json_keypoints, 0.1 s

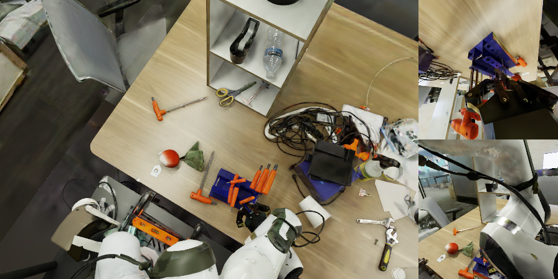R 387 -195 125, 36 59 -73, -84 55 3, 10. Camera 251 -115 1345, 22 13 -97, 54 -84 1
{"arm": {"points": [343.9, -265.3, 212.4, 399.2, -203.0, 124.7, 374.3, -186.6, 125.7]}}

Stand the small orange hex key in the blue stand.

{"arm": {"points": [346.3, -266.2, 193.1, 397.5, -202.1, 104.9, 380.4, -190.9, 105.5]}}
